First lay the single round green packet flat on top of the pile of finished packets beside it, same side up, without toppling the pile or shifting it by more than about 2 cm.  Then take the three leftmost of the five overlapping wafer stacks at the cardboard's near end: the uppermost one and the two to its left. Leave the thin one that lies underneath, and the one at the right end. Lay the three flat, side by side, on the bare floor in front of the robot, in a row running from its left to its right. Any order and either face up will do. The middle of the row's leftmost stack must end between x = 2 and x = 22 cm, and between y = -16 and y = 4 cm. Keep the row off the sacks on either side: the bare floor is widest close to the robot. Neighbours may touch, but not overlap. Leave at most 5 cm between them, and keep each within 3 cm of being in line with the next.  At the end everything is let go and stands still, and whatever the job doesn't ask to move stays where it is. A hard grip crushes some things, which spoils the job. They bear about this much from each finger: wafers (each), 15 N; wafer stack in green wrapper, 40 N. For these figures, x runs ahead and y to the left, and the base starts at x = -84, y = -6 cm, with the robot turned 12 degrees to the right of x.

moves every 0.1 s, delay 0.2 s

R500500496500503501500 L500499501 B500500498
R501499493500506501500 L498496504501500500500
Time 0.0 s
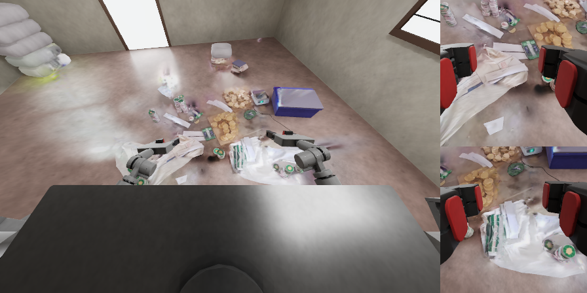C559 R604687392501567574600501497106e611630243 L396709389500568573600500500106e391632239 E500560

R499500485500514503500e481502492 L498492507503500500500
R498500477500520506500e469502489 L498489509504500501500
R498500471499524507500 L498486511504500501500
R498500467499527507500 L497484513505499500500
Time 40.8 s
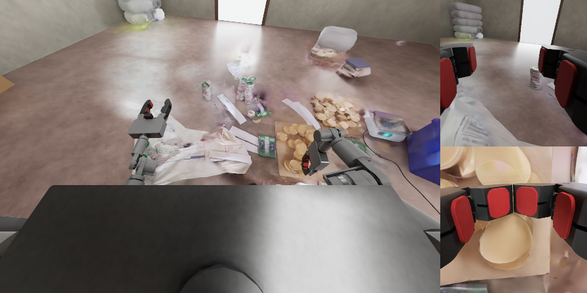C559 R669738333520598495478500402002e630609275 L398640413500506600600501500106e413631235 E500560

R498498491496512488499
R498497498498507492499
R499503500499504496499e473482522
R499509502
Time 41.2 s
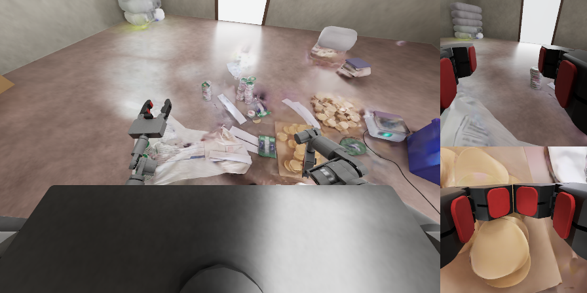C559 R668738327536592483459499409002e615606284 L397640413500506600600501500106e412632235 E500560

R496510504501498500499 L499502500e500505500
R494507503500497500499
R494505505500495501499 L500498500
R494503508501493503499
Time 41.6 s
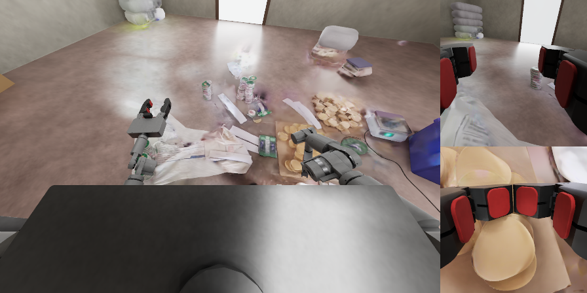C559 R668738328539591483458501409002e610602289 L397639413500506600600500500106e411632235 E500560

R495502511502491506499e532530467
R495500513502490507499e539536462 L500497500e496507499
R497501510502492508499e530521476 L500504500
R492502509502493509499e519506488 L500502500
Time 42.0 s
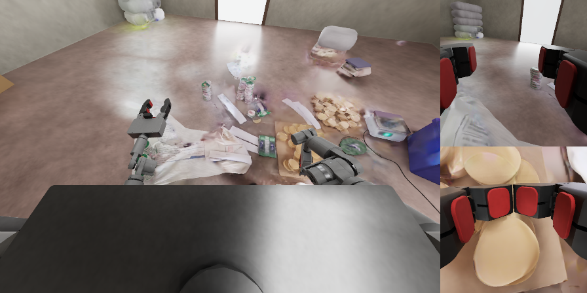C559 R664740333534593489469500405002e614607284 L398639413500506600600500500106e412632234 E500560

R491503510502494508499 Le504499501
R490502510502494508499 L500497500
R491501509502495508499 L500498500
R493500507502496506499
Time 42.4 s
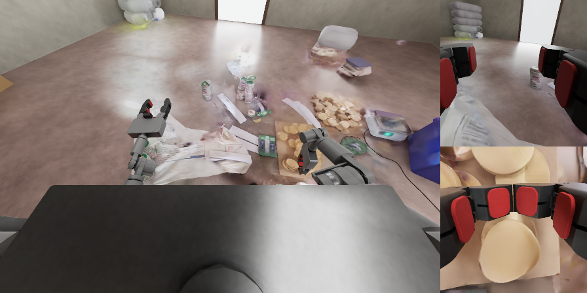C559 R661742344524597495480499402002e621612285 L395641418499506600600500501106e411634239 E500560

R496500504501498503499
R498500502e500497503
R500500500
hold
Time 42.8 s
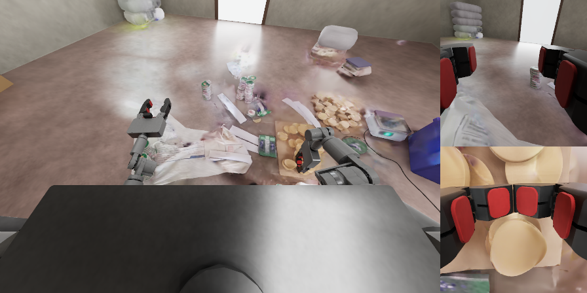C559 R658743347517598498485501401002e624612285 L395641418499506600600500501106e411634239 E500560

hold
hold
R500499498500503500499 Le505499501
R500499496500507500499 Le505499501
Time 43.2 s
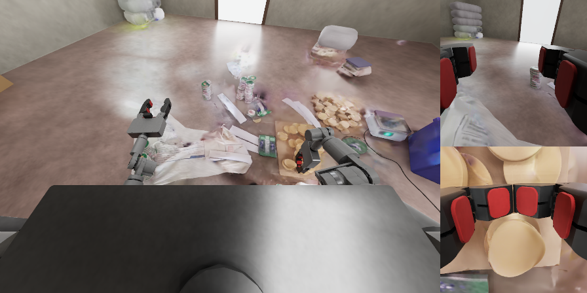C559 R658743347517599498485500401002e624612285 L395641418499506600600500501106e411634239 E500560

R499499492500514500499
R499499487499520500499
R497500489500519501499
R495500493501517501499
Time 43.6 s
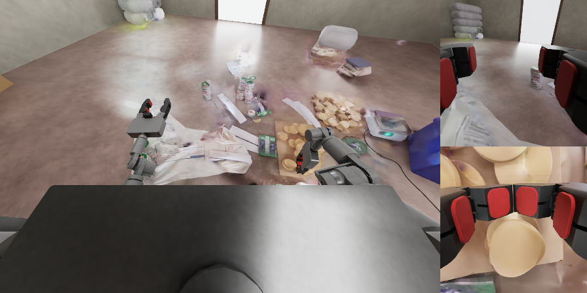C559 R657743344516599495470500405002e624612285 L395641418499506600600501501106e412634239 E500560

R493500498501510501499
R491500502500504501499
R490500505
R489500507501500501499
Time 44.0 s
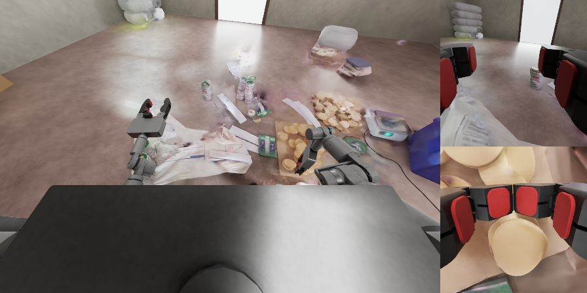C559 R655743341514599492451500413002e623611286 L395641418499506600600500501106e412634239 E500560

R494499509501494500499e497501500
R502499506499489498499
R506498509499482496499
R508497513499477494499
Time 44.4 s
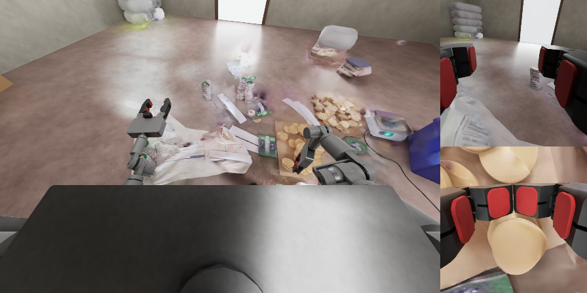C559 R652743344514599493455500411002e621610288 L395641418499506600600500501106e412634239 E500560

R508498513498474493499
R506498514498472493499
R503498516500472493499
R500499517501472493499
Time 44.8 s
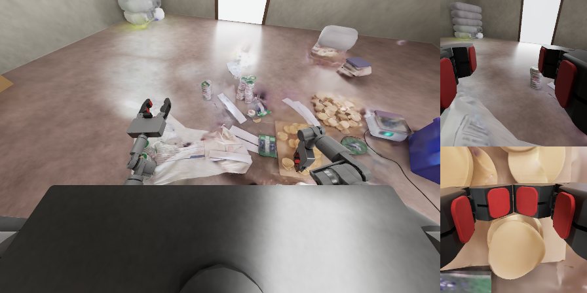C559 R655742350524597498490500401002e619612286 L395641418499506600600500501106e412634239 E500560

R499500517502473492499
R497500516502473492499
R498500512501478494499
R499500510501483496499
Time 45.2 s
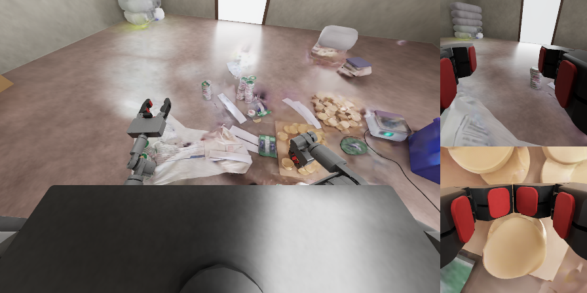C559 R653742358532594512532501405002e619619278 L395641418499506600600500501106e412634239 E500560

R500502506501490497499
R500505501500496498499
R500507501
R500508501
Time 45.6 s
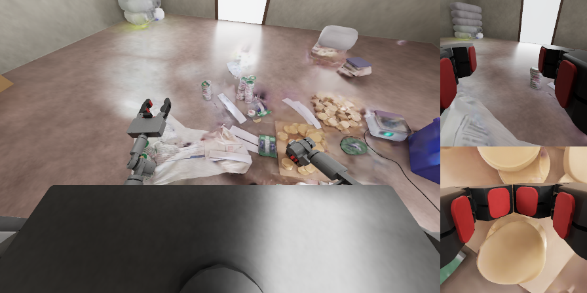C559 R653742361534592521552500414002e622621272 L395641418499506600600500501106e412634239 E500560

R499504500
hold
hold
hold
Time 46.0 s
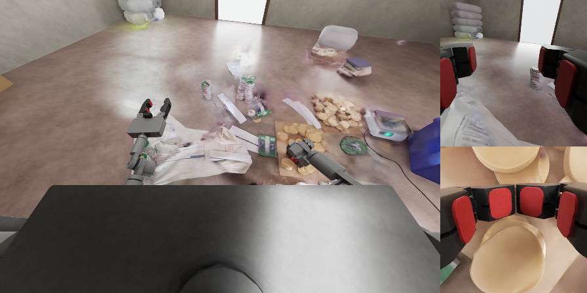C559 R654744361535591521552499415001e621621272 L395641418499506600600500501106e412634240 E500560

R497500499501499501500 Le506498502
R494500498501497501500 Le506498502
R491503498500493500500
R488505499499490501500
R486504498497488504500
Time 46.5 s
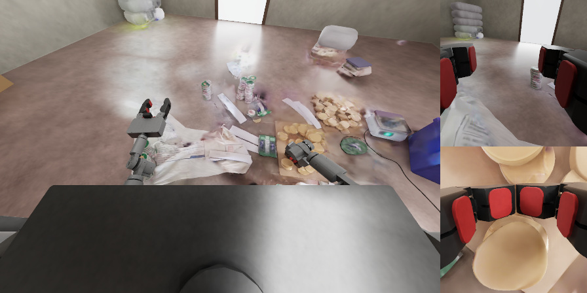C559 R651744362533591523555501417001e622622270 L395641418499506600600501501106e413634240 E500560

R486502497495488506500
R485503494493490508500
R482503491491492509500
R481502488490494510500
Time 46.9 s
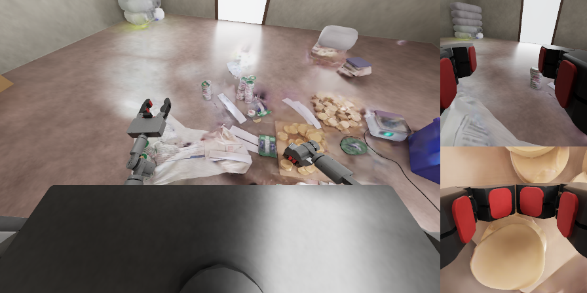C559 R647745361524594523569500427001e626621269 L395641418499506600600500501106e413634240 E500560

R481502487490496510500
R483501488493498507500
R484500488496499504500
R487500488
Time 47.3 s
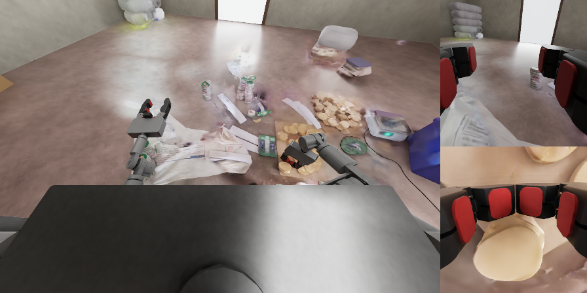C559 R640747356510599511575500434001e626617277 L395641418499506600600500501106e413634240 E500560

R490500489
R495500493
R499500497
hold
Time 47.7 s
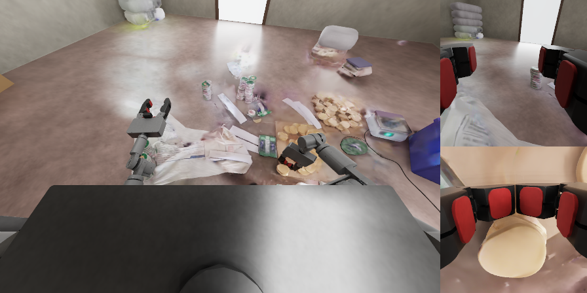C559 R634747351507599508575500434001e626618275 L395641418499506600600500501106e413633240 E500560

hold
R497500494500502500500 Le507498502
R493500489500504500500 Le507498502
R489501483500505500500
R485501480500506500500
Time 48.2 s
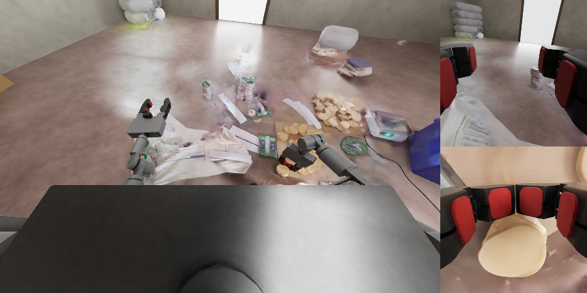C559 R633747350507599508574500433001e626619273 L395641418499506600600500501106e415633240 E500560

R484501477500507500500
R484500478500507500500
R484500478499508500500
R484500479499509500500
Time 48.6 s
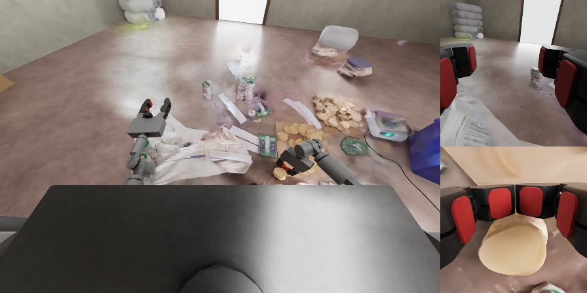C559 R627747341508599508567501426001e627623265 L395641418499506600600500501106e415633240 E500560

R488501485500508500500
R493501490500506500500
R497500495
R499500498
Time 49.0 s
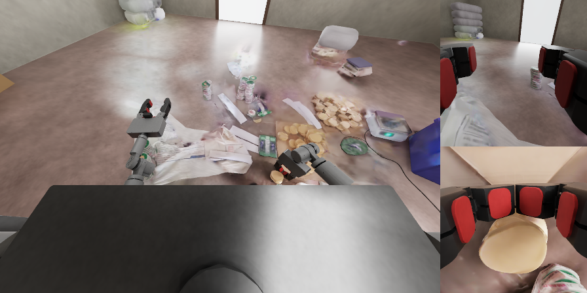C559 R621747334509599507558500418001e625626260 L395641418499506600600500501106e415633240 E500560

hold
hold
R502498500 Le508498502
R505495502 Le508498502
R505496500500506500500
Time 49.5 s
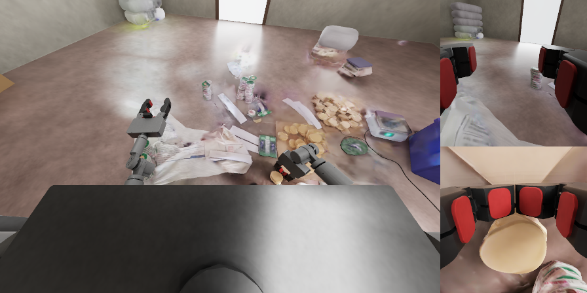C559 R621747333509599506556500417001e625626259 L395641418499506600600500501106e415633240 E500560

R504498496500512500500
R505497493500518500500
R506496490500523500500
R505497489500526501500
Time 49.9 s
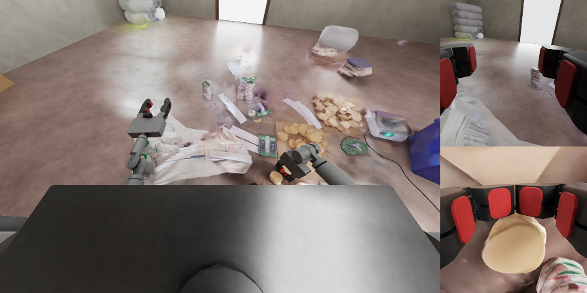C559 R623746332509599505545500411001e624627259 L395641418499506600600501501106e417633241 E500560

R505498489500527501500
R503500490500525501500
R501500491500523501500
R500500493500517500500
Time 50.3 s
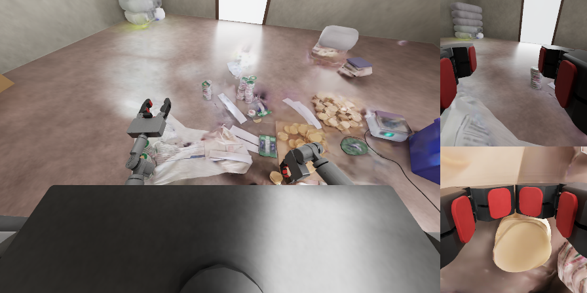C559 R625745328509600501508501400001e622628258 L395641418499506600600500501106e417632241 E500560

R499500496500512500500
R492500499500506501500
R485500501
R481500503500499501500
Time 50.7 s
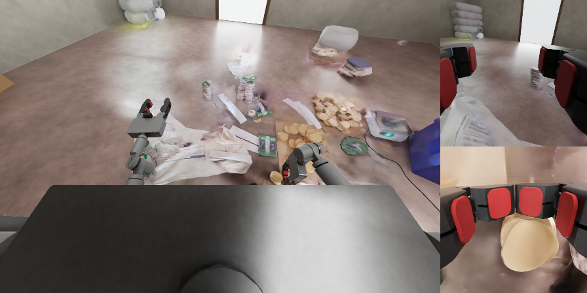C559 R625745326509600500485501401001e620629257 L395641418499506600600500501106e417632241 E500560

R480500503500500502500
R480500503
R480500503
R479500504
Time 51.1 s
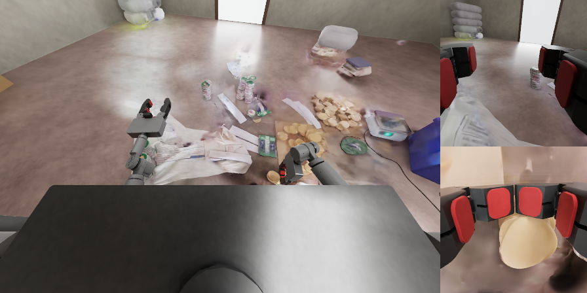C559 R618745326507600499484500401001e617629259 L395641418499506600600500501106e417632241 E500560

R479500503
R479499503500499501500
R480499504
R483500503e487501501
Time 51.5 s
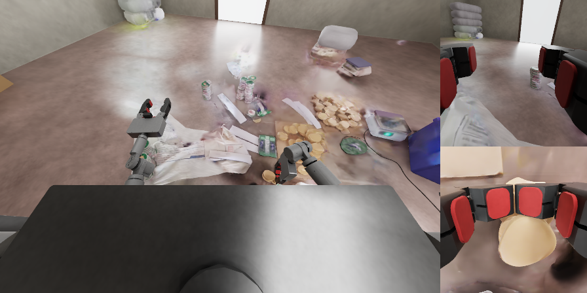C559 R609745327506600499484500401001e612630260 L395641418499506600600500501106e417632241 E500560

R486500503501501501500e488501500
R491500501
R498500501
hold
